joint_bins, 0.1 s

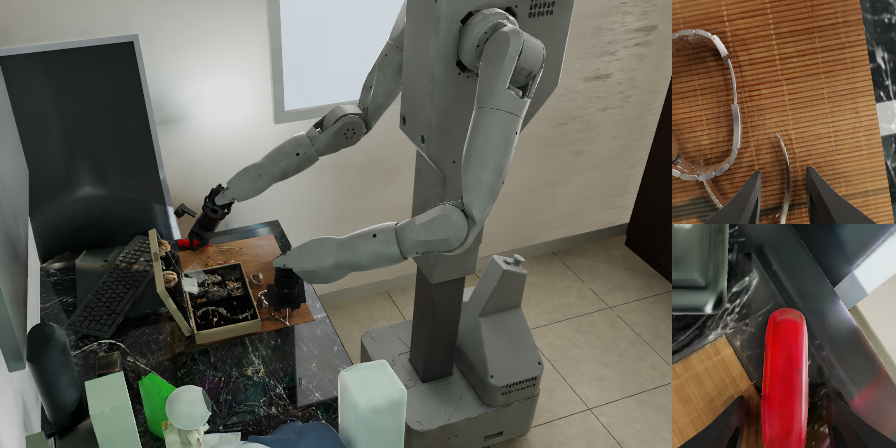R joints -30 -3 3 36 -35 -29 -32, 728 -298 17, 42 -27 -87, -52 -85 1, 49. L joints 29 26 -55 -62 -22 8 61, 544 100 16, -7 -34 -94, -98 19 0, 28. Torso joints -123. Base. Camera 902 1522 1304, -28 -78 -56, -94 34 0

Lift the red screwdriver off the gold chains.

128 128 128 128 128 128 128 133 128 128 128 126 128 129 128 73 128 128 128 128
